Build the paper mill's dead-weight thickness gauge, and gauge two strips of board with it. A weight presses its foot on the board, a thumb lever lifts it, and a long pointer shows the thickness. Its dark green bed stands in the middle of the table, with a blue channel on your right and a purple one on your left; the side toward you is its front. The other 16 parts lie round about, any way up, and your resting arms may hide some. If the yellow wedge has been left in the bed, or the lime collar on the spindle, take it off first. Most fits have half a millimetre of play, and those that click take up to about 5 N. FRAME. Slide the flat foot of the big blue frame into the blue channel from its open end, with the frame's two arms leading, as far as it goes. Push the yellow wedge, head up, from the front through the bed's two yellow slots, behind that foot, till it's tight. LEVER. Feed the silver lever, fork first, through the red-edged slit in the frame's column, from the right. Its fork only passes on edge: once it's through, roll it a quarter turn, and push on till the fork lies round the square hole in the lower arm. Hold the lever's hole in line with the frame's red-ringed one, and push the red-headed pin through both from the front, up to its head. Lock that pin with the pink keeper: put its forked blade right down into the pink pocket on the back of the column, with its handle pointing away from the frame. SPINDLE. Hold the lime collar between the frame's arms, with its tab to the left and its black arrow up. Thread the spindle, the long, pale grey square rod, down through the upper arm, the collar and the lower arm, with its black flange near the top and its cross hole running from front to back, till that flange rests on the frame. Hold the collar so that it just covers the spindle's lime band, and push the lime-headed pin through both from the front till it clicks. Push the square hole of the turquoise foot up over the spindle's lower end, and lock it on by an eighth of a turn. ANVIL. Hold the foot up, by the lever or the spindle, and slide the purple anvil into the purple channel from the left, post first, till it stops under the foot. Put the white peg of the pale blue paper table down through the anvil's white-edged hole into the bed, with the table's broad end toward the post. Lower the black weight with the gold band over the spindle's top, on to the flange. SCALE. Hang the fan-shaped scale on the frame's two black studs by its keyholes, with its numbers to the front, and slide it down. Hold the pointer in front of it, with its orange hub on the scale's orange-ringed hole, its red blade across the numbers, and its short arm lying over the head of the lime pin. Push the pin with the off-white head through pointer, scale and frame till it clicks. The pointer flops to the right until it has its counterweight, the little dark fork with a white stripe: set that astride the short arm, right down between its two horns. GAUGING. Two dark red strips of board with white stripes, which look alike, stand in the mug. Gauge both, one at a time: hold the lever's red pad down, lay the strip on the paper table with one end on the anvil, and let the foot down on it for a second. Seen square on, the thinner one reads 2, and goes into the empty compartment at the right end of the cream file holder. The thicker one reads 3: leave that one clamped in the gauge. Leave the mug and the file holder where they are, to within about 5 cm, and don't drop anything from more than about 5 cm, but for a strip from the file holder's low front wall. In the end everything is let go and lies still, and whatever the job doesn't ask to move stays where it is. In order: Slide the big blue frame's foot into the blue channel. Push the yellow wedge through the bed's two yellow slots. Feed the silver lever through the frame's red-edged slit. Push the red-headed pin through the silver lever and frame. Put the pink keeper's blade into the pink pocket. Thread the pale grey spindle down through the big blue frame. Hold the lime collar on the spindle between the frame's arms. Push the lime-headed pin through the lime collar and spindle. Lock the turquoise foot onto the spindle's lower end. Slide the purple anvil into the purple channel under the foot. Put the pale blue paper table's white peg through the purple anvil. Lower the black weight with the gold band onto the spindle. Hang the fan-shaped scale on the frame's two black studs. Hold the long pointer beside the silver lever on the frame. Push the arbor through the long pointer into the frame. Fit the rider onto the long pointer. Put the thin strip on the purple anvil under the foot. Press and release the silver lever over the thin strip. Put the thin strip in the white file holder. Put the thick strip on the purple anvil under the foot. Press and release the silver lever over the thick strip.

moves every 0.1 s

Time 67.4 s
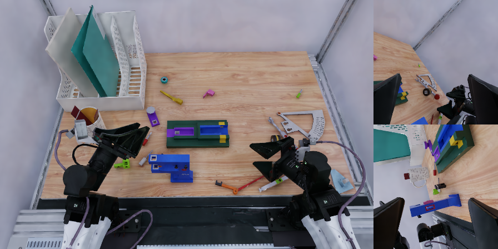C558 R553701348448537577526593473083 L469653351548468582546430445084

L501508500498500507460
L502516501495499514460
L503521499494500524469
L502520497494500531500
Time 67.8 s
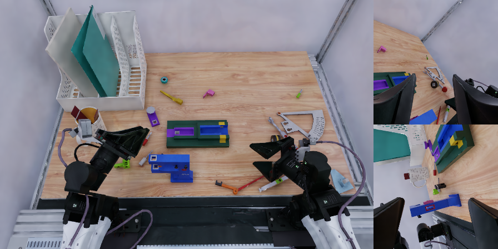C558 R553701348448537577526593473083 L470658352551478583554433450044

L502515494496503535500
L501516493496505537500
L501518492496508538500
L502518491497510538500
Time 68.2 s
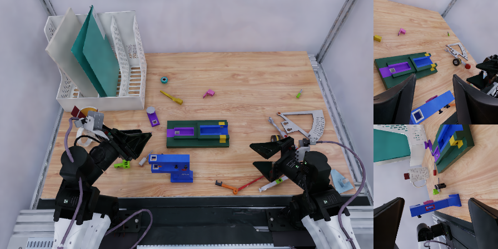C558 R553701348448537577526593473083 L471662351558502582571450451044

L502518489498514536500
L502517489498516535500
L503516488499520533500
L504515487500523531500
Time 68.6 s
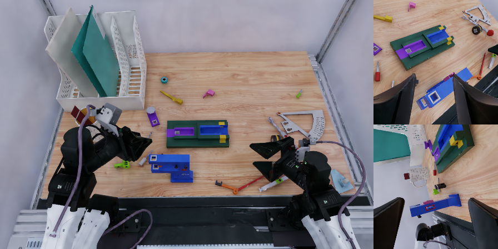C558 R553701348448537577526593473083 L472668350563526573577471444044

L504514486501527528500
L505514485501529525500
L506511485503532521500
L506511485503534517500
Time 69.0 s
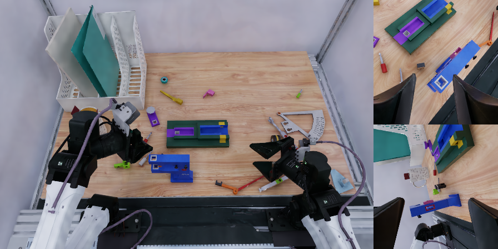C558 R553701348448537577526593473083 L474675347571546554566486426044

L506510485505536512500
L506508485506537508500
L508507484508538502500
L510506484510538497500
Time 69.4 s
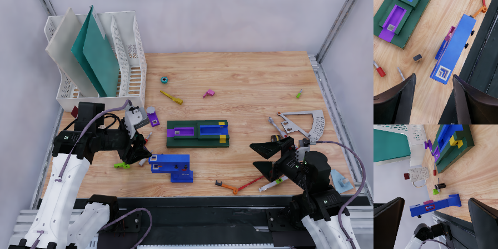C558 R553701348448537577526593473083 L474682344578554530541491409044

L511505485512536491500
L511504486513534485500
L511503488514529481500
L510504489513524478500
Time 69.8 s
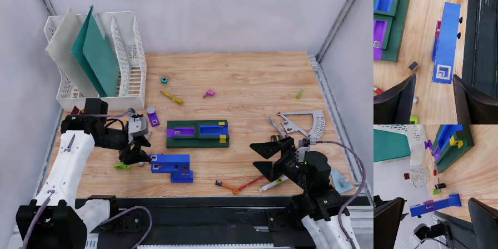C558 R553701348448537577526593473083 L475688343588547509512497401044

L510505488510517478500
L509504488508511478500
L505507488503506484500
L501511489499503491500
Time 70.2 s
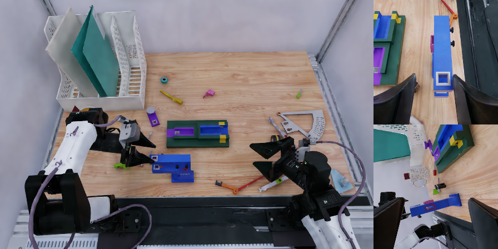C558 R553701348448537577526593473083 L478687342596526503503502400044

L499511490499502497500
L498511490499503501500
L497511491499503504500
L497511491498503505500
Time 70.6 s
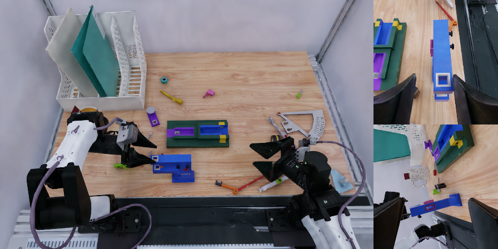C558 R553701348448537577526593473083 L479687342598522503502504400044

L496511491497502505500
L496511491497502505500
L496511491497502505500
L496511492497502505500
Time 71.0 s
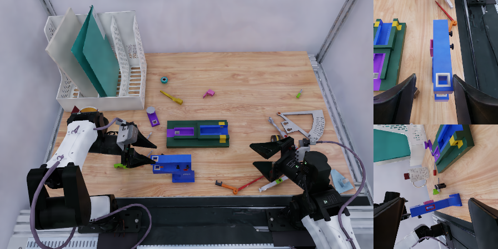C558 R553701348448537577526593473083 L479687341598521503502504400044

L496511492497502505500
L496511493497502505500
L496511493497502505500
L496511493497502505500
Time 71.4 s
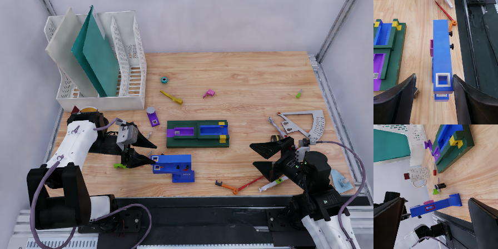C558 R553701348448537577526593473083 L479687341598521503502504400044

L496511493497502505500
L498508495498501503500
L499504498499500502500
L500503499
L501502500499500501500
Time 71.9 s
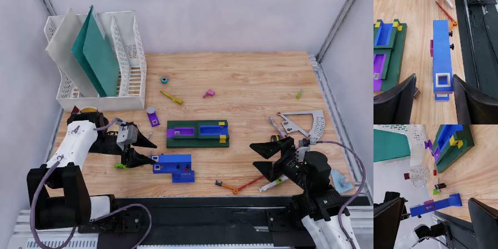C558 R553701348448537577526593473083 L479687341598521503502504400044

L502502499
L501503499
L502503499
L502503498
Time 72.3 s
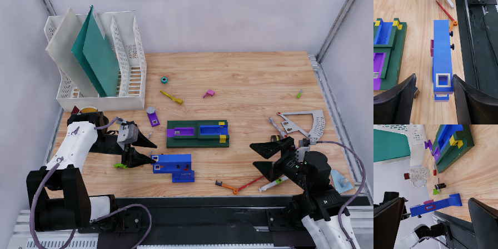C558 R553701348448537577526593473083 L479687342598522504503503400044

L503503498
L503503498
L503504498
L503504497
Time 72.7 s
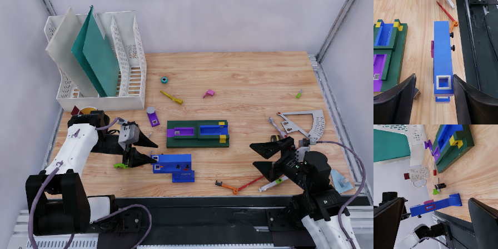C558 R553701348448537577526593473083 L480687342598522504503504400044

L503504497
L503505497
L503505497
L503505496498500503500
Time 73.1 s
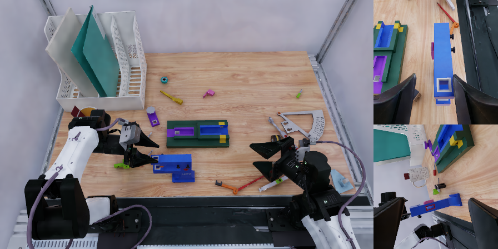C558 R553701348448537577526593473083 L481687342598521504503505400044

L502506496498500503500
L502506496498500503500
L502506496498500503500
L502507496497500503500
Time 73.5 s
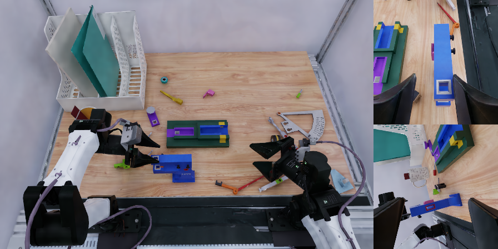C558 R553701348448537577526593473083 L482687342598521504503506400044

L502507496497500503500
L502507496497500503500
L502507496497500503500
L502508495497500503500
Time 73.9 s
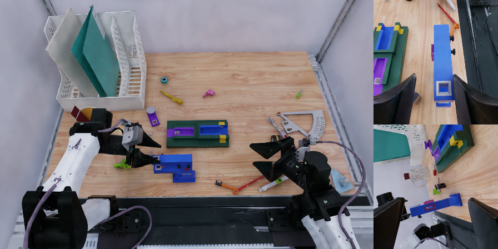C558 R553701348448537577526593473083 L482687342598521504503506400044

L502508495496500503500
L502508496496500504500
L502508495496500504500
L502508495496499504500
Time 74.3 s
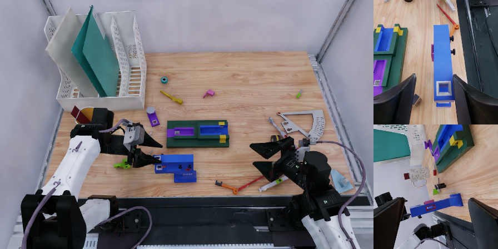C558 R553701348448537577526593473083 L483687342598521504502507400044

L501508495496499504500
L501509495496499504500
L502509495495499504500
L502509495495499503500
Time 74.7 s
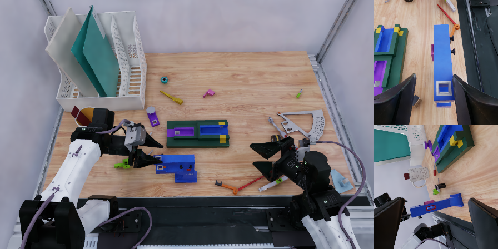C558 R553701348448537577526593473083 L484687341598521504503508400044

L502510494495499504500
L501510495495499504500
L502510495494499504500
L501511494494499504500
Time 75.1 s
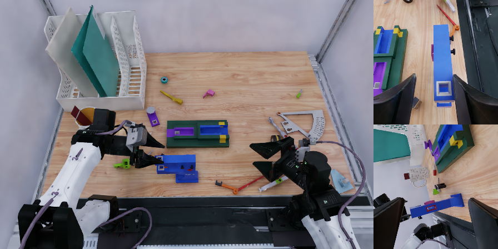C558 R553701348448537577526593473083 L485687341598521504502508400044

L502511494494499504500
L501511494494498504500
L502512494494498504500
L501512495494498505500
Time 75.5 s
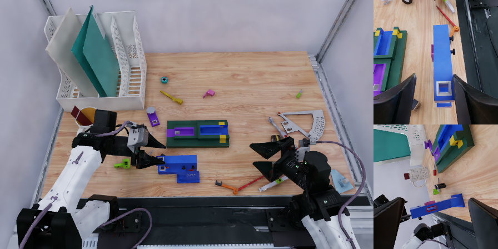C558 R553701348448537577526593473083 L486687341598521504502508400044

L502512495494498505500
L501513496494498505500
L501513495493498505500
L501513495494498505500
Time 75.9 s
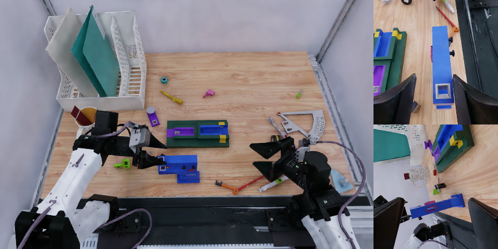C558 R553701348448537577526593473083 L487687340598522503502509400044

L501514495493498505500
L501514495494497505500
L501515495493497505500
L502515495493497505500
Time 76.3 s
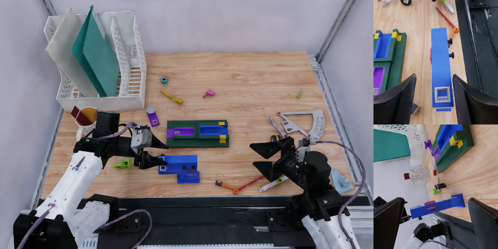C558 R553701348448537577526593473083 L488688340597523504502509400044

L502516496493497505500
L503509497495498503500
L504499499
L506495499
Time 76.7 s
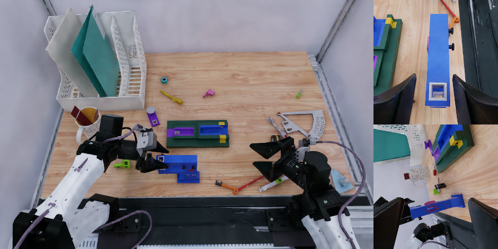C558 R553701348448537577526593473083 L488693340596529505504504400044

L506495497
L507495497499501497500
L506495497499501497500
L507494497499501497500
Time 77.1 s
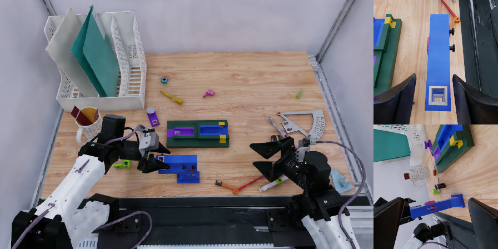C558 R553701348448537577526593473083 L490694340595529506505504400044

L507494497499501497500
L507494497499501497500
L506494497499501497500
L505495497
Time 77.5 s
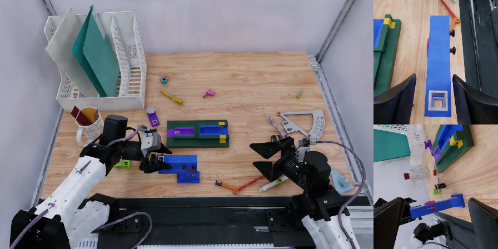C558 R553701348448537577526593473083 L491695340596529506505504400044

L505496496499502497500
L504497495499502498500
L504496495499502498500
L503495496
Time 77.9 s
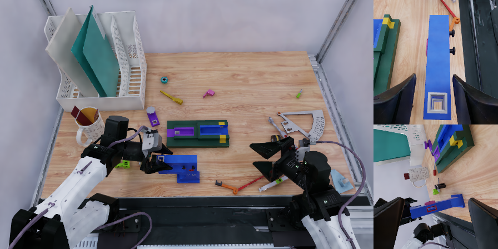C558 R553701348448537577526593473083 L491695340595529505504504400044

L503495496499501497500
L502494496499501497500
L502494496499501497500
L503492496499502497500
